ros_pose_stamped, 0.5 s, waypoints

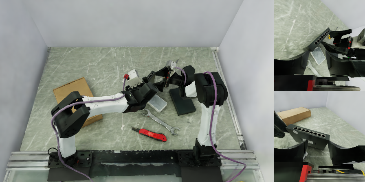R 422 -108 85, 30 95 -3, 95 -30 -1, 77. L 325 -52 125, 86 -8 -51, 21 -84 49, 64. Camera -189 2 958, 52 -1 -85, -1 -100 1
right_pose: {position: {x: 0.4222, y: -0.1084, z: 0.0848}, orientation: {x: -0.580, y: -0.422, z: -0.560, w: 0.416}}
right_gripper: {position: 0.0774}
left_pose: {position: {x: 0.3249, y: -0.0525, z: 0.1250}, orientation: {x: 0.839, y: 0.222, z: 0.467, w: 0.171}}
left_gripper: {position: 0.0644}

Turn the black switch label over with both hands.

right_pose: {position: {x: 0.4438, y: -0.1225, z: 0.0955}, orientation: {x: -0.571, y: -0.428, z: -0.563, w: 0.416}}
right_gripper: {position: 0.0754}
left_pose: {position: {x: 0.3066, y: -0.0296, z: 0.1115}, orientation: {x: 0.841, y: 0.226, z: 0.465, w: 0.157}}
left_gripper: {position: 0.0626}
